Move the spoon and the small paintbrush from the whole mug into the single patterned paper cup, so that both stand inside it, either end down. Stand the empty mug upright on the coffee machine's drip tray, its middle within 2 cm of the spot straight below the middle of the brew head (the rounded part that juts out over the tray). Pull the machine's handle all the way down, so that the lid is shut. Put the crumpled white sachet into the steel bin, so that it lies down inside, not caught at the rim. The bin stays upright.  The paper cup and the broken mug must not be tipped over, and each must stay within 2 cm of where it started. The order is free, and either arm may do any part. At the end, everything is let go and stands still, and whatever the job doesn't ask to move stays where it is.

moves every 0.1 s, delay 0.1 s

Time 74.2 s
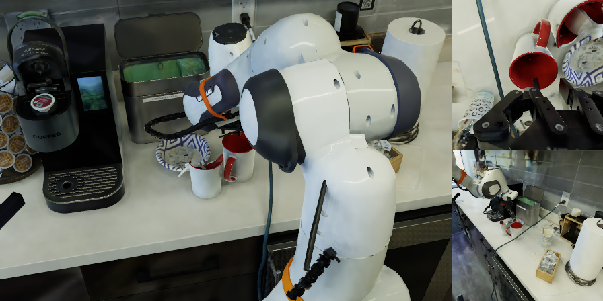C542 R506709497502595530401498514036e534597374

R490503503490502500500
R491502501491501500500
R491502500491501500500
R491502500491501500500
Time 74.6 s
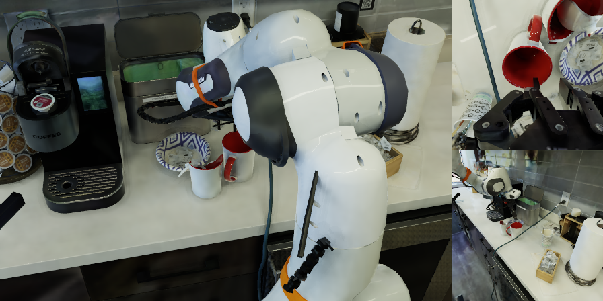C542 R504709500503597525402498517035e532599379

R491502499491501500500
R493502497492500500500
R495503494494500500500
R497503492495499500500
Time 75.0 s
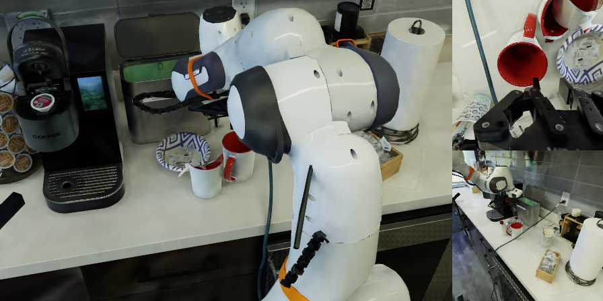C542 R502708502503598522402499519035e531601381

R497503491495499500500
R498502490495499500500
R498501492496499500500
R499500495
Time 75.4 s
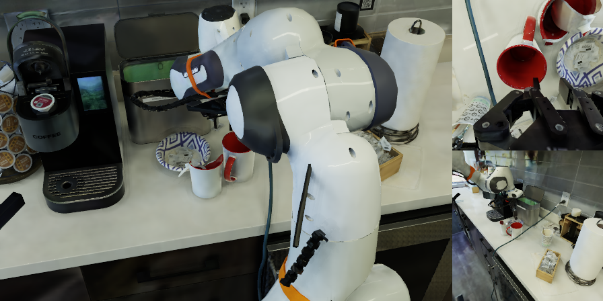C542 R502709501503598520402499519035e531601382

R500500497
hold
hold
hold
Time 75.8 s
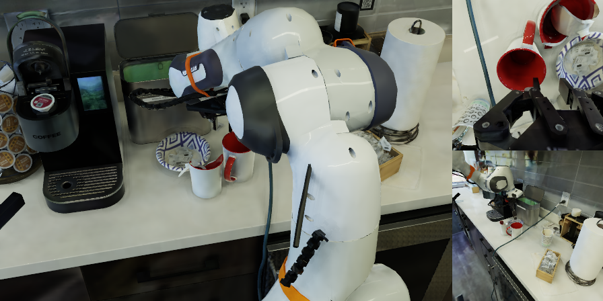C542 R501709500503598517402500518035e530601382

hold
R501504504500508500500
R502508507500516500500
R503513510500523500500
R504517513500527499500
R504522513500524499500
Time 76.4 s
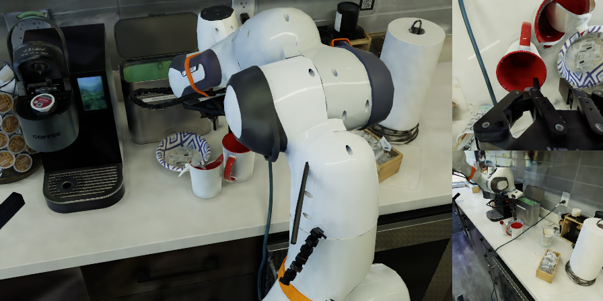C542 R501711501504599516405499532035e530602384

R504524512501519498500
R504523510501515498500
R504516509502510498500
R503512508503506498500
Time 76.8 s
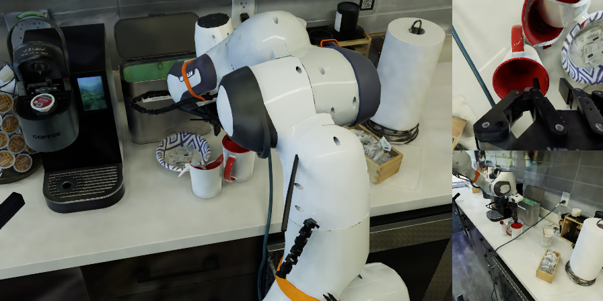C542 R502718502507599513412500548035e527605388

R503510508503504498500
R503510507503503498500
R503510507503502498500
R502511507504502498500
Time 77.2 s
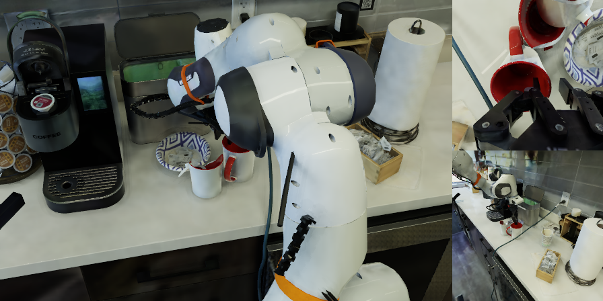C542 R502721502507599512414500550035e526606390

R502511507504502498500
R503510507504502498500
R503507506503502498500
R503504505503502498500
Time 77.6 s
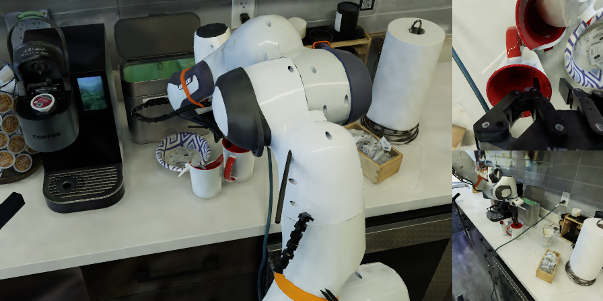C542 R502724503508599512414500550035e526607391

R503501505504502499500
R503500506504502499500
R503500505504502499500
R503500505503502499500
